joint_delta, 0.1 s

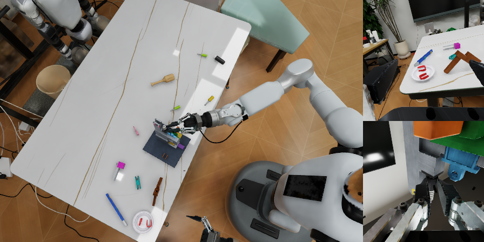R joints -11 39 -46 101 -123 -25 -13, 613 -12 191, 73 64 24, -65 76 -6, 17. L joints 106 -81 -48 -142 -7 8 0, 399 313 139, 100 9 -3, 8 -97 -24, 102. Camera 450 205 1100, 13 -28 -95, -91 -41 0

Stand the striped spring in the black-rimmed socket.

R498503500495497493500483
